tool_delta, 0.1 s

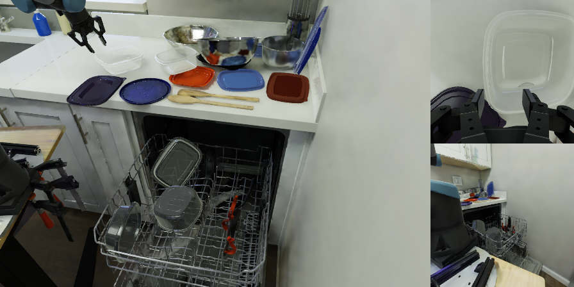R -465 399 1072, 25 95 17, 73 -30 61, 45. Camera 521, 0 65 76, 100 1 0

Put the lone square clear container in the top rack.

R521478499499502503501
